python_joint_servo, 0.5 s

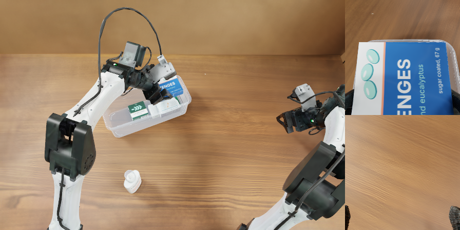R joints -36 111 88 -49 -29 -54, 393 -445 126, 50 23 -83, 38 -93 -2, 91. L joints -21 130 114 -41 31 39, 498 -18 133, 27 -63 -73, -92 -38 -1, 79. Camera -17 -37 903, 47 -1 -88, 0 -100 1
right.servo_j([-0.634, 1.938, 1.542, -0.859, -0.507, -0.941])
right.gripper.move(0.091)
left.servo_j([-0.367, 2.264, 1.987, -0.711, 0.532, 0.689])
left.gripper.move(0.079)

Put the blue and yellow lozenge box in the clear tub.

right.gripper.move(0.092)
left.servo_j([-0.373, 2.319, 1.988, -0.707, 0.528, 0.695])
left.gripper.move(0.076)
